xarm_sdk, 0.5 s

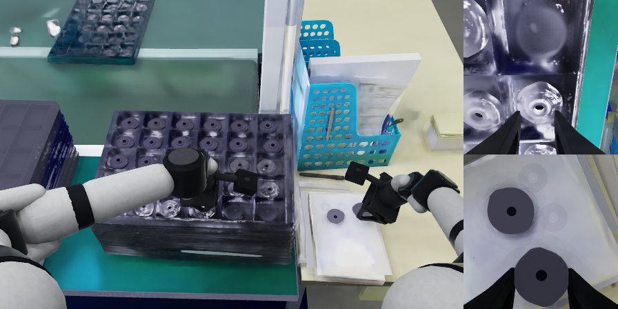R 524 -292 66, 18 37 -91, 91 -42 1, 39. L 457 70 178, 10 -3 -99, -99 4 -10, 26. Camera -46 -13 949, 63 3 -77, 4 -100 -1
right.set_servo_cartesian([523.8, -291.8, 66.0, 179.2, -24.5, 65.4])
right.set_gripper_position(369)
left.set_servo_cartesian([457.3, 69.8, 178.2, -174.4, -1.7, -92.3])
left.set_gripper_position(245)

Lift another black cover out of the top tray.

right.set_servo_cartesian([521.2, -288.2, 49.7, 179.8, -24.5, 65.8])
right.set_gripper_position(495)
left.set_servo_cartesian([456.0, 68.9, 161.7, -174.6, -1.8, -92.4])
left.set_gripper_position(103)
